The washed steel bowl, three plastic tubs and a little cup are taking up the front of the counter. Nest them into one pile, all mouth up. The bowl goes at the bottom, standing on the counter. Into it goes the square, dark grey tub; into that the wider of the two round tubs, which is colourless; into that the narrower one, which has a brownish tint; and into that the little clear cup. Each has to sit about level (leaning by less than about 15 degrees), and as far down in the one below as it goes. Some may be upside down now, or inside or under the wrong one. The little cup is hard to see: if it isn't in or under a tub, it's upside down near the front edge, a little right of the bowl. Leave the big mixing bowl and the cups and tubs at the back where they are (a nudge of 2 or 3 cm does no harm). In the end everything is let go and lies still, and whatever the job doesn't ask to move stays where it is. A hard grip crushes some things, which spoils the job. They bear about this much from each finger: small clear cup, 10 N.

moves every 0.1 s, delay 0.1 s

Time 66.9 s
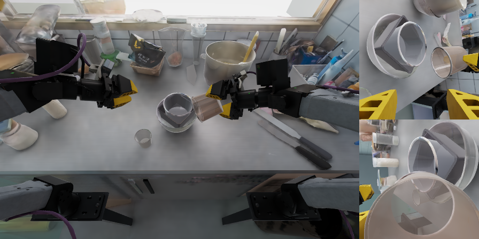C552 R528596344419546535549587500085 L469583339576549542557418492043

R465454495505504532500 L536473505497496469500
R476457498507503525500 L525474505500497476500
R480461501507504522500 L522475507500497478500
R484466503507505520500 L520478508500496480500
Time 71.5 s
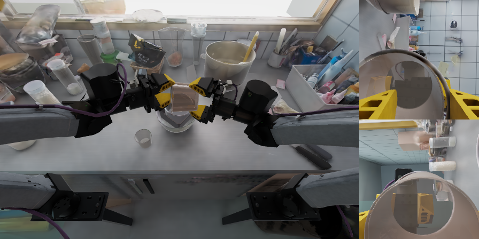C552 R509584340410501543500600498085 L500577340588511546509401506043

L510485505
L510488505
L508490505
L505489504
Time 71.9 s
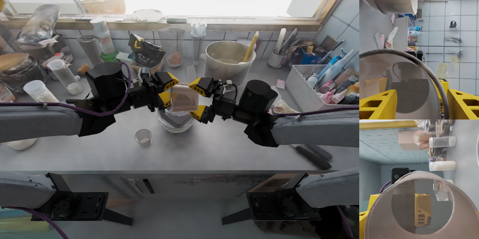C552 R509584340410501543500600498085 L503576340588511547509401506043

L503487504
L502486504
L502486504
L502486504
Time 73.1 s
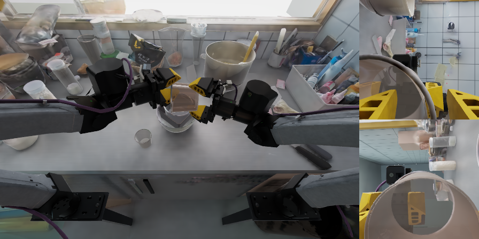C552 R509584340410501543500600498085 L504573341587510548508400505043

hold
L500499500501500499495
L500499500501500499495
L500499500501500499492
L500499500501500499492
L500499500501500499492
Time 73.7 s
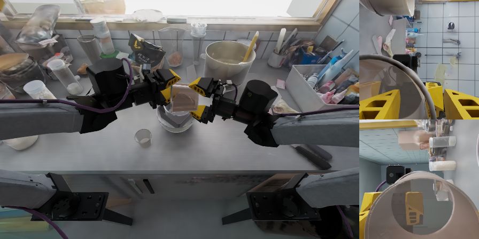C552 R509584340410501543500600498085 L504573341587510548508400505036

L500499500501500499492
L500499500501500499492
L500499499501500499492
L500499499501500500492
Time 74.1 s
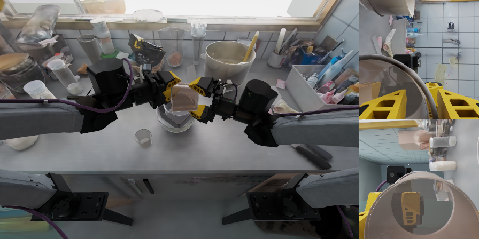C552 R509584340410501543500600498085 L504573341587510548508400505024

L500500499500500500492
L499501500500500500492
L499501500500500500493
L499501500500500500494
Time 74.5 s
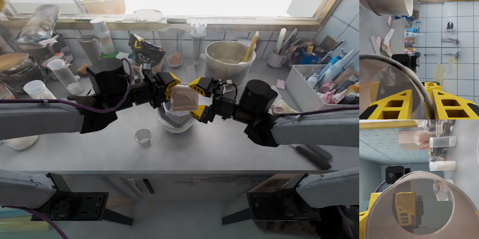C552 R509584340410501543500600498085 L504573341587509548508400504013

L499501500500500500495
R500503499 L499501500500500500495
R500503499 L499501500500500500495
R500503499 L499501499500501501495
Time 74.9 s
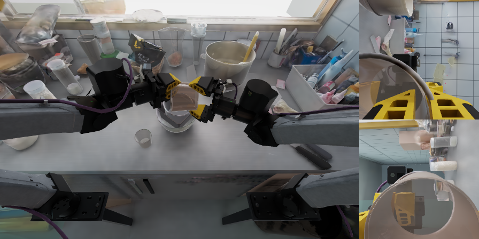C552 R509583340410501543500600498085 L504573341587509548507400505008

R501502500 L499501500500500501506
R501502500500501500514 L499501500
R501502500500501500508 L500502500
R501503500500501500506 L499502499
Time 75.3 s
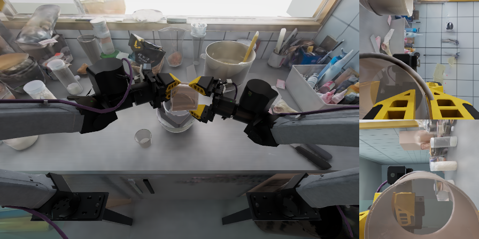C552 R509583340410501543500600499089 L504573341587509548507400505008

R501503500 L500501499
R501502500 L500501500
R501502500 L500501500
R512503500 L492501500
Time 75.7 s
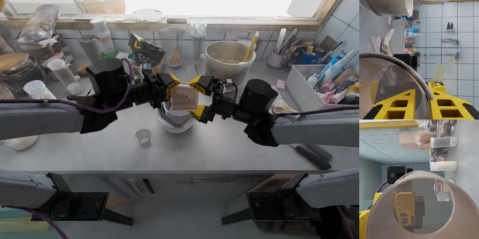C552 R509583340410500543500600499092 L504573341587509548508400504008

R523503501 L485501499500501501500
R535501500 L488500499502503504500
R542494498502498499500 L493495498504505506500
R539493494502496499500 L501493496505507508500
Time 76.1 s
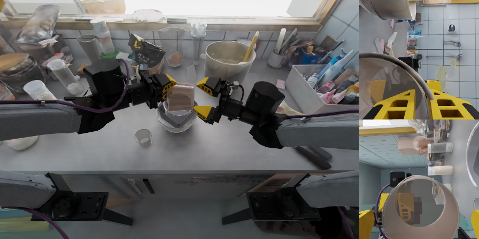C552 R517585342412501547500600498092 L501575342587511549510401504008

R535498491501494493500 L507490497507510512500
R531505489499492488500 L510484500510512516500
R528509489499492484500 L512484502512514519500
R526507490499492482500 L513495502511515522500
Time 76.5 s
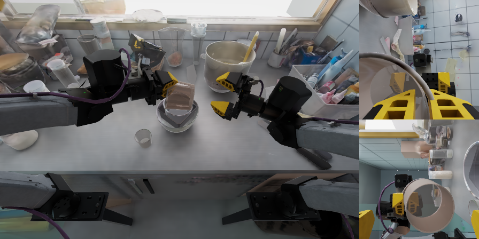C552 R531582343412503548504600501092 L502571342589516543521402494008

R522503491500491482500 L513509501509515525500
R522501491500492482500 L512516500508515526500
R521503490500492482500 L511516499508515526500
R522504488499492482500 L511514499509516526500
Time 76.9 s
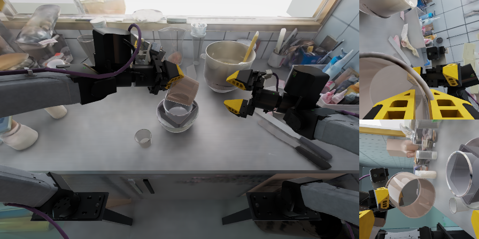C552 R540581343413516547520598504092 L506570344589529536539410478008

R523503487499492483500 L510514498509516526500
R524502486500492483500 L509516497509516526500
R524502486499492483500 L508519494508516526500
R525503486499491482500 L508521493508516526500
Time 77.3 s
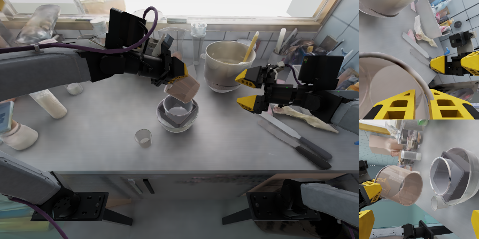C552 R549580344417530547537592507092 L509571347584545529553425461008

R527505486498491482500 L506522494509515527500
R528505485497492482500 L503523495509514527500
R518506483496492487500 L500520495506510521500
R507506483496493492500 L498520495506509521500
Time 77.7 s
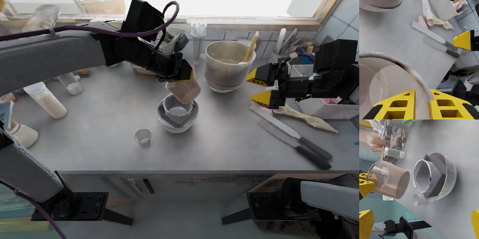C552 R559579344423543546553584511092 L513574347577559524561443445008

R500506485495495496500 L498520496507510522500
R499504489495497498500 L501519497509511524500
R499501492496498499500 L501521497509512525500
R499499493496498500500 L498523496509512527500
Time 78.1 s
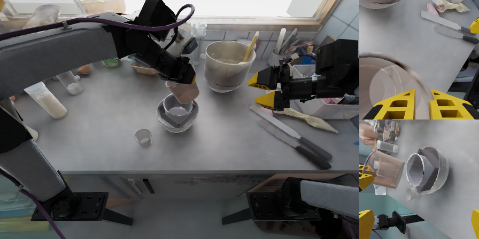C552 R560581342423548543558581512092 L514578348568570523563460434008

R499499494497498501500 L496524496509512527500
R499499496497499501500 L493520495506509521500
R499501497 L492519495505508520500
L492517496504507519500
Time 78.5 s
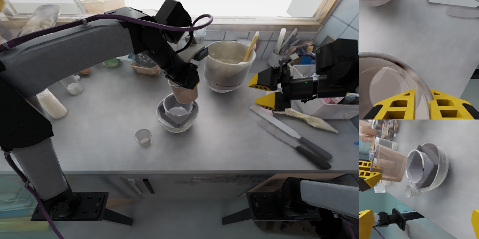C552 R560581340423550541558581511092 L515582348556579525561480423008

L495515497505507519500
R500498500 L496517496505508519500
R500498501 L495518495505508520500
L494516496504507518500
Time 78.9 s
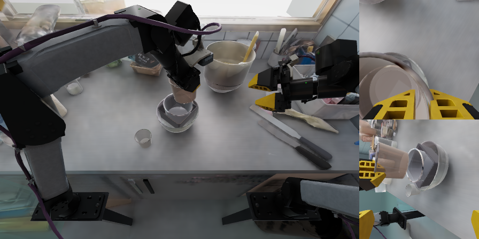C552 R560581340423550540558581510092 L515584348547584527556495417008

L493513496502504514500
L492510495500502511500
L493508495498501508500
L495507495498500506500
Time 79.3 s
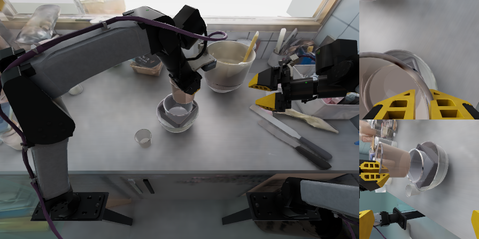C552 R560581340423550540558581510092 L515586349541587529552504415008

L496507495497500505500
L496508495497500505500
L497507495497500504500
L498505496498500503500
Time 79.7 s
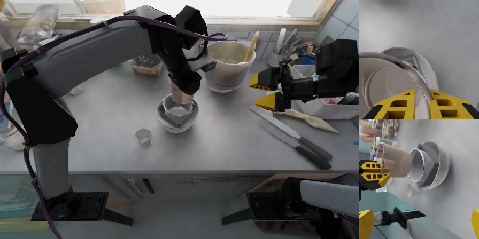C552 R560581340423549540557581510092 L514587348538588528551505414008

L498502498
hold
hold
hold
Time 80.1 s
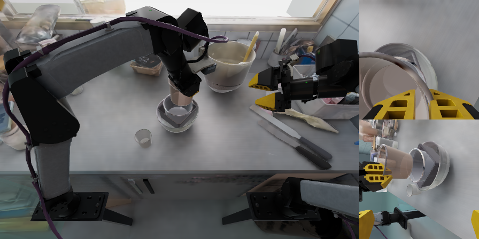C552 R560581340423549540557581510092 L513588347536589527551505414008

hold
L495502502504500499500
L490504503508500499500
L490506503508500499500
L495495505509500496500
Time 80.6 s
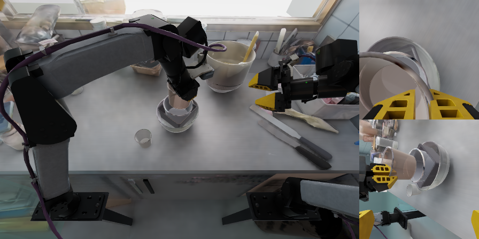C552 R560581340423549540557581510092 L511594346532591526551506414008

L503485508509500492500
L503486508508500492500
L502491506507500493500
L501495505506500494500
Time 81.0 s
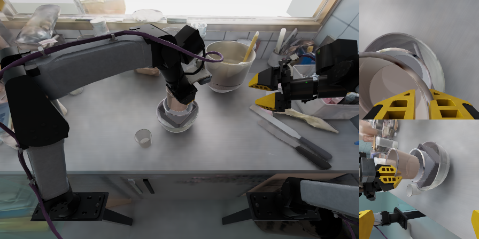C552 R560581340423549540557581510092 L510597347532590528551509414008

L500499506506500494500
L500502506506500494500
L500512507505500495500
L501519507504500496500
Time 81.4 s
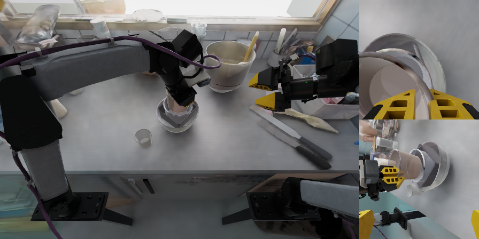C552 R560581340423549540557581510092 L510599347535589530551509414008

L501518507503500497500
L503511508504500496500
L504507510504500495500
L502509509504500495500
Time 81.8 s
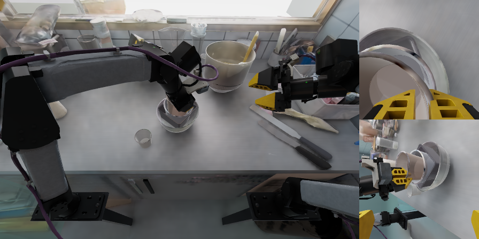C552 R560581340423549540557581510092 L510605347534589530550510414008

L501509508503500496500
L501507508503499496500
L501505508503499496500
L501507508503499496500
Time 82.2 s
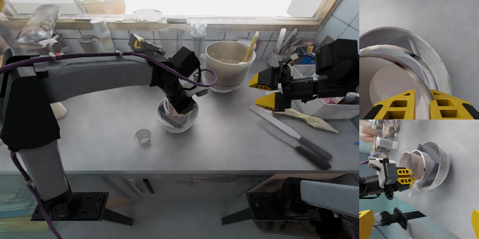C552 R560581340423549540557581510092 L510609347535589530550510414008

L500509507502499497500
L500506507502499497500
L500503507502499497500
L499503506502499497500
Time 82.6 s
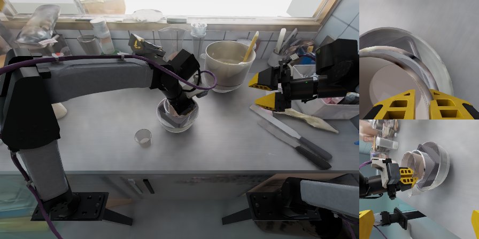C552 R560581340423549540557581510092 L511610348535588531550510414008

L499504506502499497500
L498504506
L499500505
L499497503
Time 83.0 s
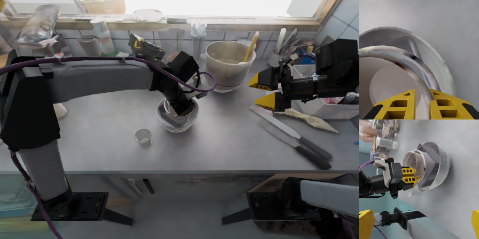C552 R560581340423549540557581510092 L511612349536587532551510414008

L498498501
L497498499
L497498498
L497498498
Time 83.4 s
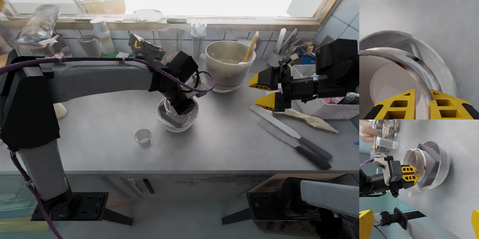C552 R560581340423549540557581510092 L511611350538586534551511415007

L497498498
L497498498
L497498498
L498499497
L499498497
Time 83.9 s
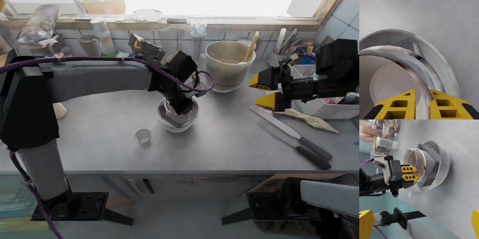C552 R560581340423549540557582510092 L510612350537586534552511415007

L500497497
L501497498
L502497498
L502497499
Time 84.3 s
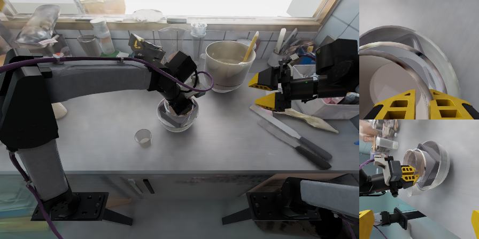C552 R560581340423549540557582510092 L510612350536587533552511415007

L502497500
L502498501
L502498501
L502498501500500500514
L502498501500500500509
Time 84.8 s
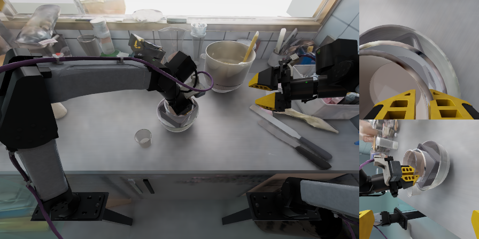C552 R560581340423549540557582510092 L510612350536587533552511415009

L502498501
L502498501
L502498501
L502498501
